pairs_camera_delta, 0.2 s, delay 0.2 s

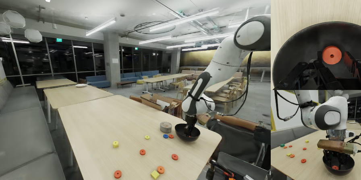R 385 331 789, 1 97 24, -73 17 -66, 41. Camera 547, -1 -97 -24

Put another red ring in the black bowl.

position x=-10 y=-57 z=-26 grip=+19
